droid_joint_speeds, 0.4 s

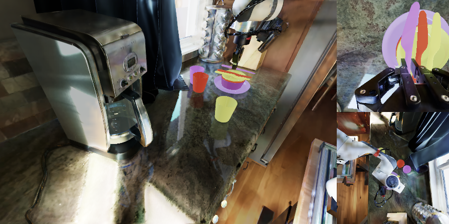R joints -16 22 -15 -106 7 126 -45, 548 -317 98, -1 1 -100, -17 99 1, 15. Camera 267 534 420, 52 -60 -61, -75 -66 2

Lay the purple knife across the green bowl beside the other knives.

[0.01, 0.01, 0.00, -0.04, 0.01, 0.04, 0.00, 1.00]
